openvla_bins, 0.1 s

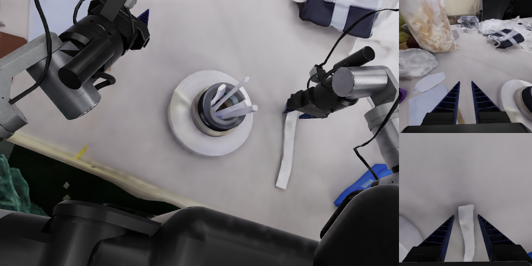R 293 -60 976, -29 14 95, 94 25 25, 59. L -126 -268 665, 33 -67 66, 81 56 16, 30. Camera 849, 29 -14 -95

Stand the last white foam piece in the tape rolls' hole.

128 128 128 128 128 128 139 128 128 128 128 128 128 75
